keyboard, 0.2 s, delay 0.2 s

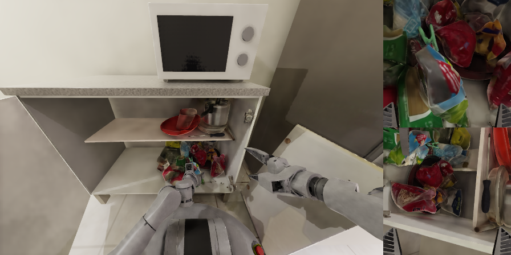R 276 401 356, -21 53 82, -13 -85 52, 119. L 27 668 482, 16 67 72, 98 -18 -5, 119. Base. Camera 813, 0 51 86, 100 0 0

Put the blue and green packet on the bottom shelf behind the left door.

L> d3 f7 w11
